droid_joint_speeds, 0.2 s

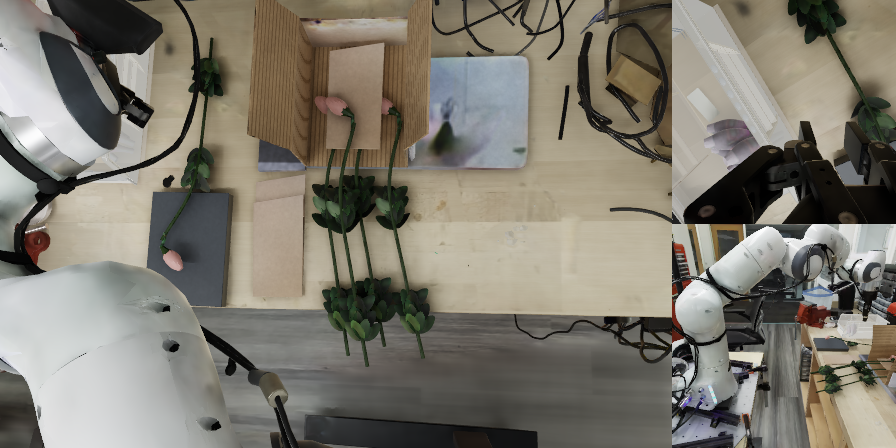R joints 19 53 15 -57 -12 119 -114, 721 387 170, 13 9 -99, -54 -83 -14, 29. Camera 469 -8 865, 12 15 -98, 2 -99 -15

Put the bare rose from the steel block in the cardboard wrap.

[-0.11, 0.09, 0.07, -0.07, -0.21, -0.01, -0.92, 0.68]
